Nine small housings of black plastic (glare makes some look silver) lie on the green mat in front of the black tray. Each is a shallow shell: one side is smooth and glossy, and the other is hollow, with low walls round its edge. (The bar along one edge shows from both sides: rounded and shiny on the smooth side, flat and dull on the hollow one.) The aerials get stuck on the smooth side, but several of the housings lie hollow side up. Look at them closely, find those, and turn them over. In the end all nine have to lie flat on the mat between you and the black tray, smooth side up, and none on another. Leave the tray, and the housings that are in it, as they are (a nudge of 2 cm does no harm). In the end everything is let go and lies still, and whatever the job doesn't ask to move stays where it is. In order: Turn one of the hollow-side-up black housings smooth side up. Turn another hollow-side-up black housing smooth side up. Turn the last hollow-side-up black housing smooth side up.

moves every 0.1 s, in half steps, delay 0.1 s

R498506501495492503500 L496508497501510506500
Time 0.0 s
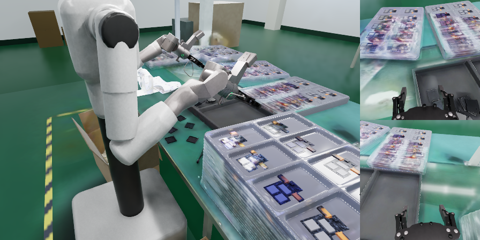C531 R568596439567558546557499418070e463589368 L536598557576559528532503405071e413586519

R496512500489484505500 L493514495503518514500
R481522498479472508500 L465524479506532526500
R465530497472462511500 L442532455508544534500
R445532493468458511500 L415532441511546535500
R430532490465456511500 L400530429511544532500
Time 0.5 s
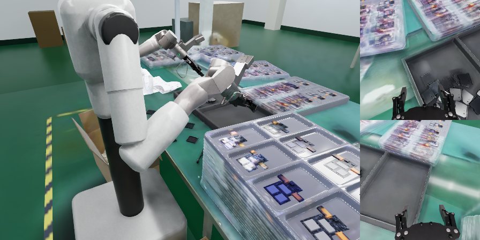C531 R560602439548572549577492437070e475580354 L525604548566574508501510401071e405576534

R411532491466454512500 L390530421509542531500
R402532486466454512500 L386528422509540531500e440394581
R398530479463454511500 L387524424511540530500
R397528477463454511500 L390518425511538528500
R404520476464454509500 L389518419508540530500
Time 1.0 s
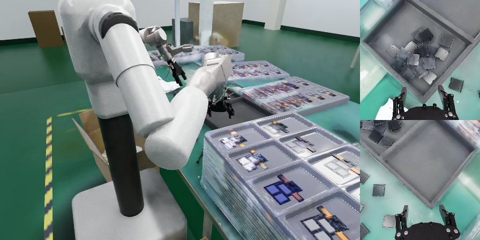C531 R533611437517590540597492476070e495557337 L497611527544589493463511408071e393553552

R410514475466454508500 L390514425509542531500
R433504477470458508500 L402510437509542531500
R445502478472462507500 L415504450510540529500
R467496483479470503500 L446498471508530521500
R480494487486476503500 L466496485505524515500
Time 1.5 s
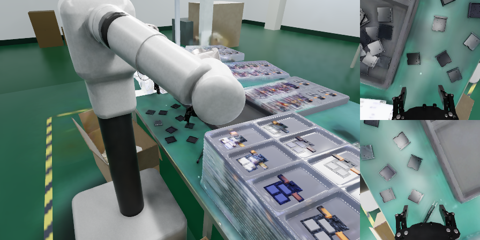C531 R514614431498598520599500510070e512537339 L474614512516598488433502426071e396534560

R498494496493488499500 L487496495504512507500
R503498501
R504498503
hold
hold
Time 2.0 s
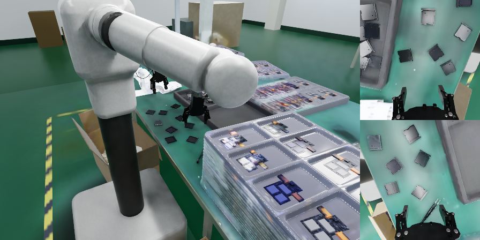C531 R513613431497599517599500516070e515532341 L473613511513599489430501429071e402529562

hold
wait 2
R498502505517512516500 L514508480504504503493
R497502513532522533500 L530514461507506505493
R505506502534530537500 L555522444512508505489
R504506504533528535500 L567528427510508506493
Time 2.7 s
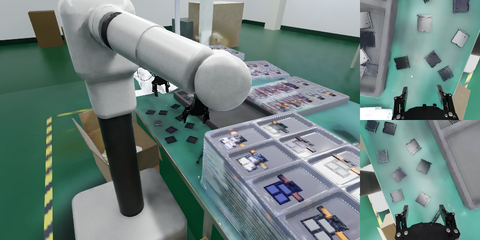C531 R512613435482591537598517506070e511530336 L478616503509599491428500430062e417527560

R503506496517516521500 L570534416509510505490
R505506491501506506500 L568536415507508505493
L565542415507506505494e633516426
L566544416507506505500
L550544442509506505500
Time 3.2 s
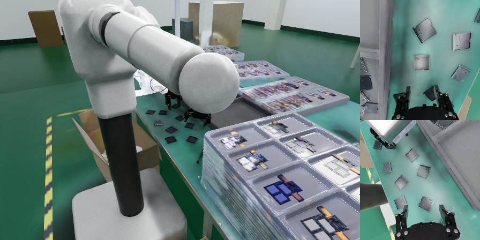C531 R513614434477587544597525500070e507529332 L494625481503600497424501435051e451529548

L532540462507506505500
L512526483504502504500e538488464
L504510494e521480483
L504500507
hold
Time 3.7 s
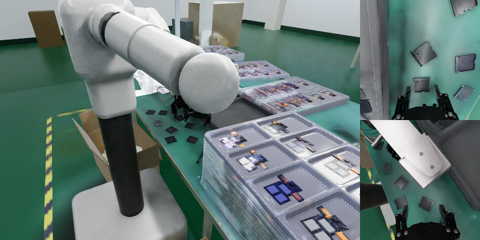C531 R512614434477587544597525500070e507529332 L498631476501600500422501437051e462530538

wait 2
L501506502
L500512500500496500500
L498510501e514476488
L497510499e519464484
L503508505
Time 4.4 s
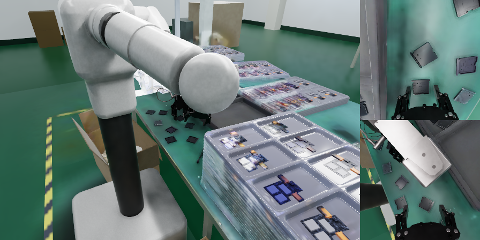C531 R512614434477587544597525500070e507529332 L498632476501600500423501436051e463528536

L502508504
L500506500e514472484
L499506498e517462480
L503502505
L500504504
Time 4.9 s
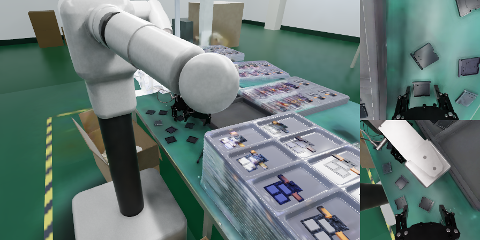C531 R512614434477587544597525500070e507529332 L498634476501600500423501436051e466522534

L500504500
L500506500e511478486
L500500500
L500500500
hold
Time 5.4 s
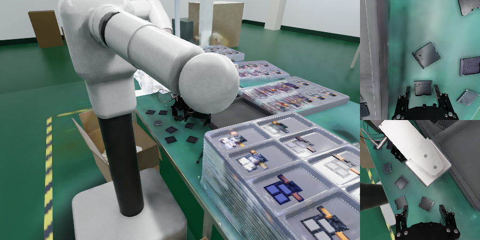C531 R512614434477587544597525500070e507529332 L498634477501600501423501436051e466521533

hold
hold
L501500502500500500476
L500500500500500500476
L500500500500500500485
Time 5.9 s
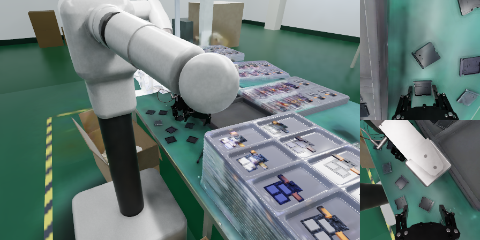C531 R512614434477587544597525500070e507529332 L498634477501600501423501436035e466521534

L500500500500500500492
L500500500500500500492
L500500500500500500493
R500498500503504505500 L500490500493502495490
R498498501504506512500 L500482500483502488490
R499492503507512523500 L495460503468504480490
R498482510509516531500 L489440505457506472490e397464593
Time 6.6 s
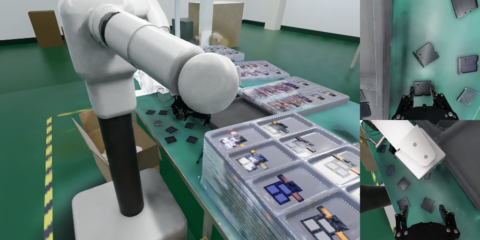C531 R511613435470582548594535498070e507529332 L499630476510599488422500438035e456519542

R495470518511520535495 L478420515451504468490
R489458528512520539495 L471410519447506468490
R483446537514520542494 L470400521447506468490
R482440545511522541500 L471398523447504468490e303518548
R478436551511520541500 L474396520446502467490e311538524
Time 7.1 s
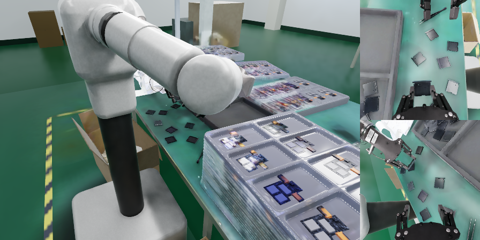C531 R507600443454562564572568487064e507531333 L494606479534575443416497446035e421515560

R475436553512518539500 L477400516444502467490
R474440555512518539495 L483408506445504465490
R470440557511518539495 L487418506447504466490
R468444562511520539500 L490438494449504469490
R465448564512520539500 L499452485453504472490
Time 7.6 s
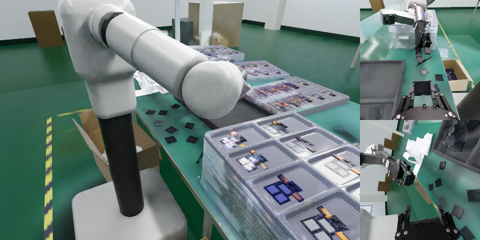C531 R500584459449535578540591485059e509534335 L491581480548525416413499451035e397522562

R463462561512516539500 L500474473460506477490e546540504
R465472555511514535500 L505486469466506481490e555548502
R471484545508514530500 L506494472473504486490
R474492537506510526500 L506500477482504491490
R479500526505506520500 L505502487491502495490
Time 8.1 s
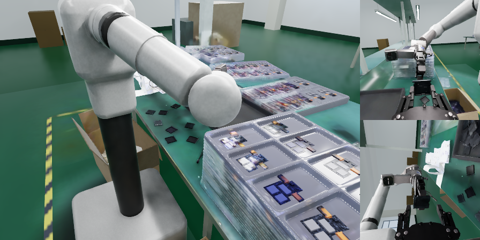C531 R493576472453512588510599491059e511540339 L492576474546493411411501454035e406529562

R485504519504506513500 L501502493
R494504510501504506472
R495502503499500503472
R496500502500500500482
R496500502500500500493
